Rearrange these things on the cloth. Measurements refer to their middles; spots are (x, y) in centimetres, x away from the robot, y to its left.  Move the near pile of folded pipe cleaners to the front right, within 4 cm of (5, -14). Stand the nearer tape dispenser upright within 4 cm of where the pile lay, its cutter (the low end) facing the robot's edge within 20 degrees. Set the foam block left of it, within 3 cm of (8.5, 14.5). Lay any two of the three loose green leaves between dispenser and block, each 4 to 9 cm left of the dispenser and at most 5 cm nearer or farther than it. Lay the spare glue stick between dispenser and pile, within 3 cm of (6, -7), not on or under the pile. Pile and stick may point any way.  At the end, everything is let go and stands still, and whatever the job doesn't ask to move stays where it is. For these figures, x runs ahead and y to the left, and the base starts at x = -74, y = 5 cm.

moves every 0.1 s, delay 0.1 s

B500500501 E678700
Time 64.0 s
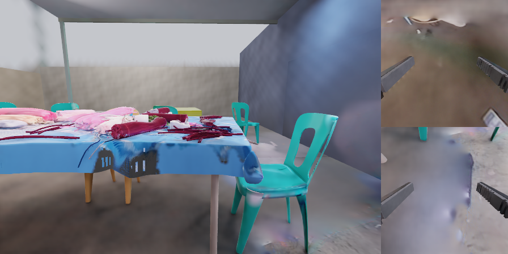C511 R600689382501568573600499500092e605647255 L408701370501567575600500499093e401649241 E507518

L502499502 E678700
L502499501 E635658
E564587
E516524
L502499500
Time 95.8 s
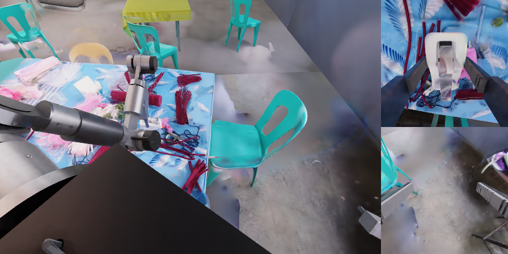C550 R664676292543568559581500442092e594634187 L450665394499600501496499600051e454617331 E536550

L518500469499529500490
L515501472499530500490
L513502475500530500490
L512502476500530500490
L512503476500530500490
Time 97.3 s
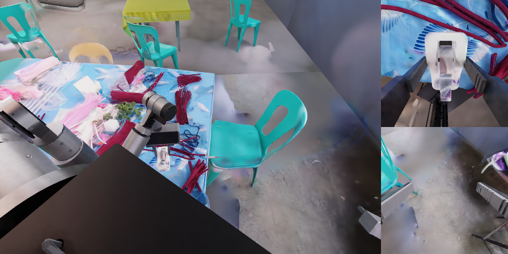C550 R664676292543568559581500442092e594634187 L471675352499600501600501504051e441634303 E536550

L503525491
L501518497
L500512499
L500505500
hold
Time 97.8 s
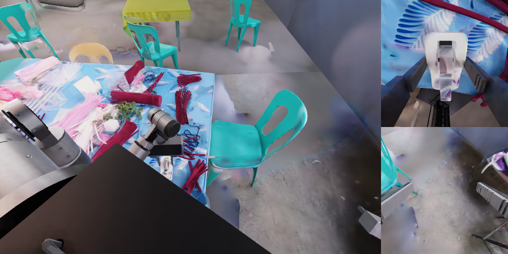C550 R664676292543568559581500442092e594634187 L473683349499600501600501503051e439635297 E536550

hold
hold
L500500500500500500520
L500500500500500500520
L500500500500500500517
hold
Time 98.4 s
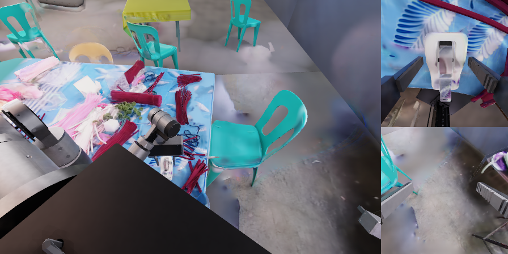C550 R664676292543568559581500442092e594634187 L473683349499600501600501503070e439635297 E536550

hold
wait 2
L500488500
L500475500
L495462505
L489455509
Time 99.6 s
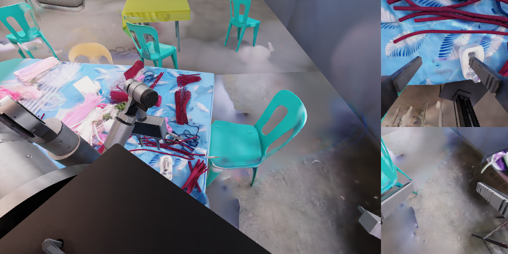C550 R664676292543568559581500442092e594634187 L453664364500600499594500465070e428631317 E536550

L462495528501529500500
L463496527500530501500
L464496526500530501500
L465495526501530500500
L465495526501529500500
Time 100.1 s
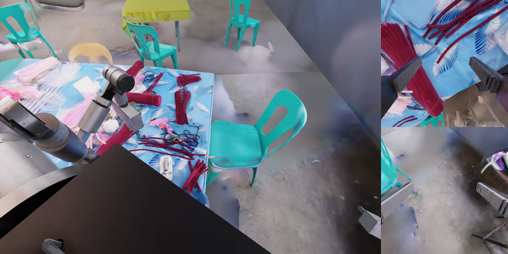C550 R664676292543568559581500442092e594634187 L434662378500600501559501419070e406622328 E536550

L463495526500529500500
L463496526500530500500
L463496527500530500500
L460495529500529501500
L460494530500527500500
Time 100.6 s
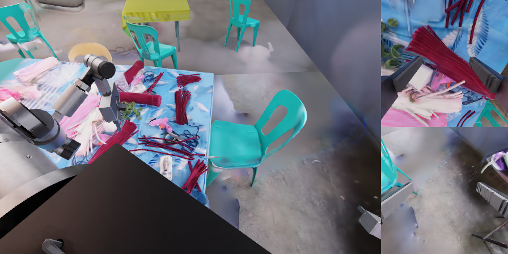C550 R664676292543568559581500442092e594634187 L414660393501600500505500400070e388610335 E536550

L458494531501525500500
L465495526501515500500
L474496519500506500500
L486497510
L497498503
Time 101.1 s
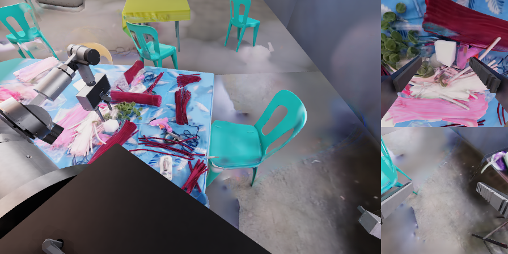C550 R664676292543568559581500442092e594634187 L397659404500600501480501402070e380599339 E536550

hold
hold
L500510499500501500495
L500520498500502500495
L500529497
L500535497500501500500
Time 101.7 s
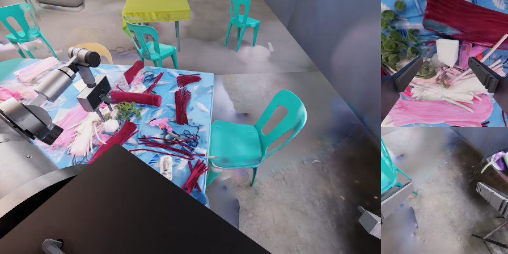C550 R664676292543568559581500442092e594634187 L398665404501600501479502402067e380600339 E536550

L500530498
L500523499
L500515500
L500510499
L500505500
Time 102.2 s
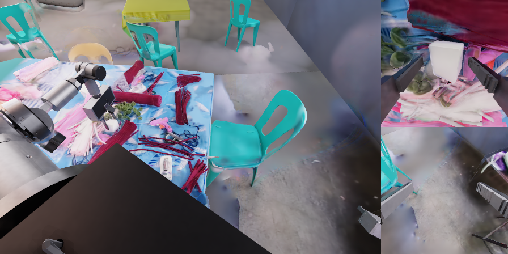C550 R664676292543568559581500442092e594634187 L398676404501600501478501402067e382604336 E536550

L500501500
hold
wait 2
L500500500500500500494
L500500500500500500494
L500500500500500500488
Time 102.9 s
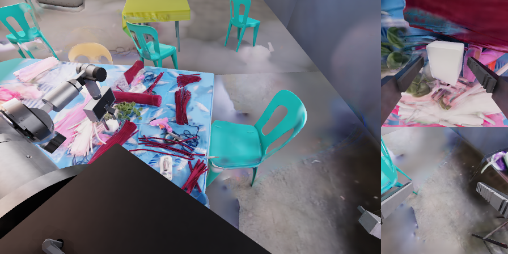C550 R664676292543568559581500442092e594634187 L398677404501600501478501402063e382604336 E536550

L500500500500500500488
L500500500500500500488
L500500500500500501488
L500499500500500500488
L500500500500500500488
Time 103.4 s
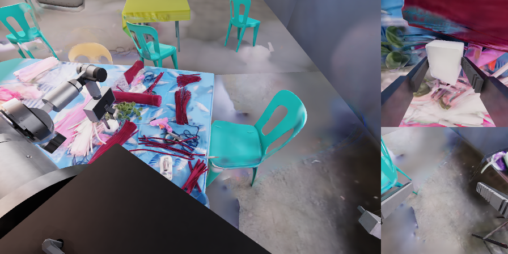C550 R664676292543568559581500442092e594634187 L397677403500600501478501402044e382604336 E536550

L500500500500500500488
L500499500500500500488
L501500500500500500488
L500500500500500500494
L500499500500500500494
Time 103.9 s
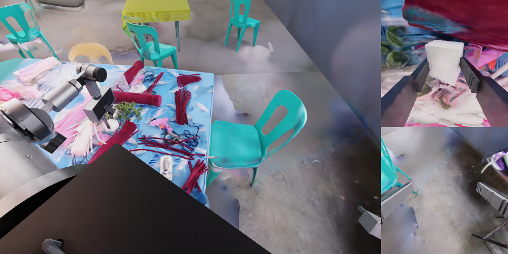C550 R664676292543568559581500442092e594634187 L398677404500600501478501402040e382604336 E536550

L500492500500500500494
L500485500500500500504
L500476500
L500469500
L500468500
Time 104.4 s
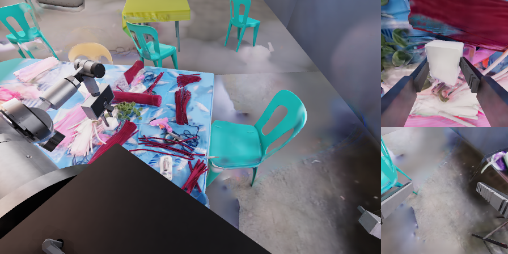C550 R664676292543568559581500442092e594634187 L398670403500600500478500402041e381603337 E536550

L500468501
L500481501
L500495500
hold
hold
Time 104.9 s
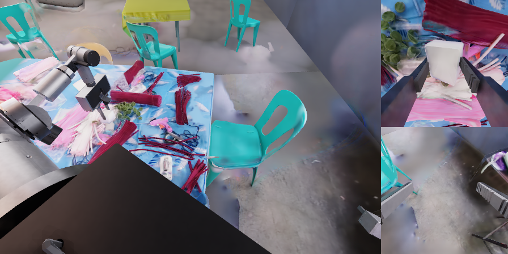C550 R664676292543568559581500442092e594634187 L398660403500600501478501403041e380600337 E536550

L507497488
L514495477
L521496463500493500500
L527497453500486500500
L530502446499479500500
L532506444499473500500
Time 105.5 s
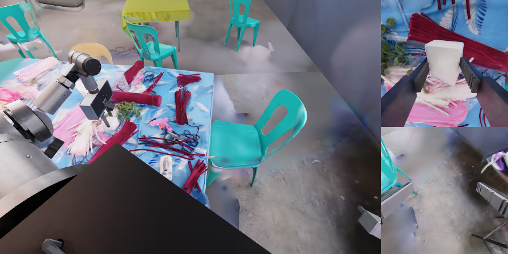C550 R664676292543568559581500442092e594634187 L409657386500600502494502400041e381608330 E536550

L533508443500471500500
L532508444500470500500
L533513445499473500500
L533518446499476500500
L523531461500487500500
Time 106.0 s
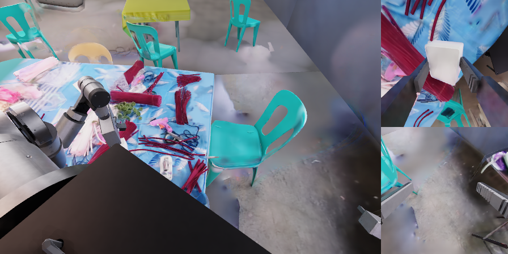C550 R664676292543568559581500442092e594634187 L428664354499600501550501413041e392626311 E536550

L513543477500496500500
L505539487
L500530496
L499520499
L499512499e503502491
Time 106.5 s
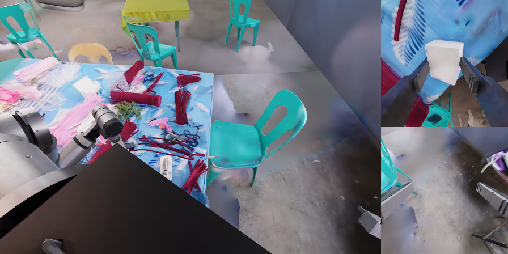C550 R664676292543568559581500442092e594634187 L431681348499600501553501415041e393630297 E536550

L500505499e505502494
hold
hold
hold
L500500500500500500518
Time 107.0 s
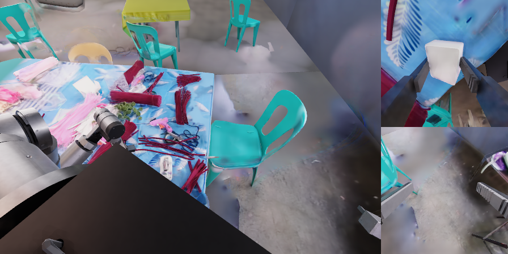C550 R664676292543568559581500442092e594634187 L431683348499600501553501415041e394630295 E536550

L500500500500500500518
L500500500500500500511
hold
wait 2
L500488500
L500477500
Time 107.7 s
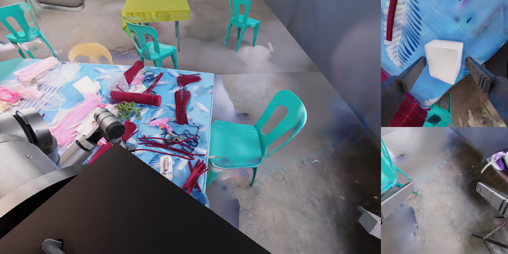C550 R664676292543568559581500442092e594634187 L431682347499600500553501415058e395630298 E536550

L501466508
L502460515
L505471536501505500500
L507485554501509499500
L508491561500511499500
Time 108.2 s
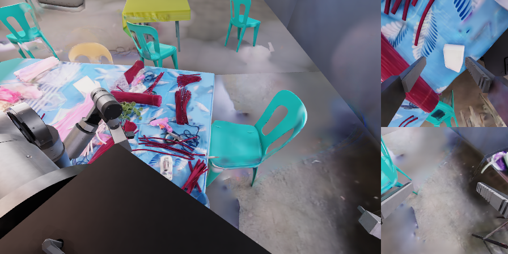C550 R664676292543568559581500442092e594634187 L433667360500600500547500412058e399627314 E536550

L508494560500512500500
L507495561501513500500
L507495561501514500500
L505497561501513500500
L502500561501512500500
